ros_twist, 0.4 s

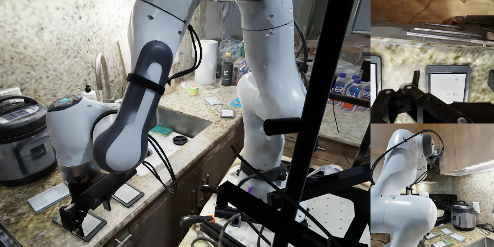R 335 360 46, 0 1 -100, 1 100 1, 89. Camera -89 639 577, 42 -78 -47, -88 -48 0

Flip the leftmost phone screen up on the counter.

twist: {linear: {x: 0.003, y: 0.003, z: -0.034}, angular: {x: 0.00, y: 0.00, z: 0.00}}
gripper: {position: 0.089}
